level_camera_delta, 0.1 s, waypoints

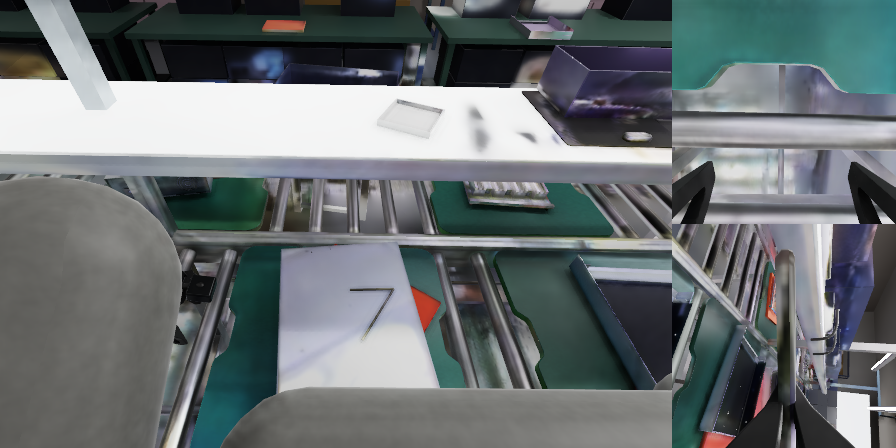R 653 318 277, 66 24 71, 22 -97 13, 3. L -286 605 324, 29 96 -1, -1 0 -100, 85. Base. Camera 666, 1 71 70, 100 -1 0

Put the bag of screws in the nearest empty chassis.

R516582469495529515497 L499500499500500500501 B500500499
